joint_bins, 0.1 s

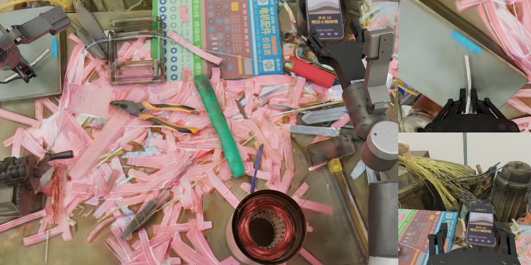R joints 2 9 0 -100 8 26 6, 574 -233 182, 96 13 -26, 13 -99 -2, 72. L joints -64 36 77 -42 -8 36 -50, 585 393 34, 25 7 -97, -78 -57 -25, 8. Camera 156 36 1020, 26 -1 -97, -4 -100 0

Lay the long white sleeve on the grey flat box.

128 128 128 128 128 128 128 255 128 128 128 128 128 128 128 73
